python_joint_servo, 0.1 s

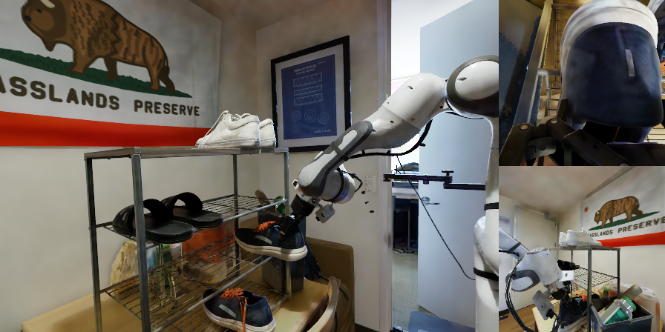R joints 1 -5 -9 -143 26 166 -37, 568 -84 303, 49 5 -87, -8 100 2, 88. Camera 141 700 608, 60 -80 -5, -80 -60 -3
arm.servo_j([0.023, -0.080, -0.157, -2.490, 0.459, 2.894, -0.647])
arm.gripper.move(0.088)

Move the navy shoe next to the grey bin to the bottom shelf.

arm.servo_j([0.035, -0.016, -0.158, -2.457, 0.512, 2.932, -0.694])
